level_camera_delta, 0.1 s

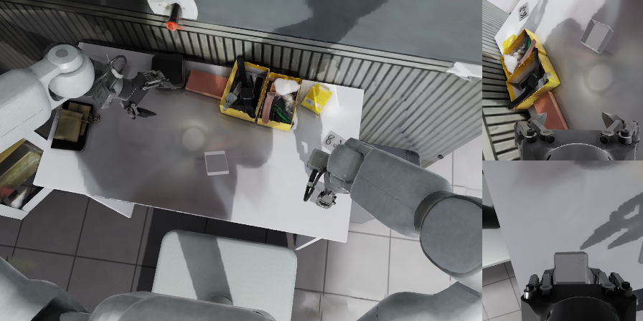R 214 1062 209, 0 100 1, 40 -1 92, 50. L -195 977 431, 53 84 15, -63 50 -60, 88. Camera 1113, 0 96 27, 100 0 0

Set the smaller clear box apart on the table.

R489499507500496499492 L500500500500500500501
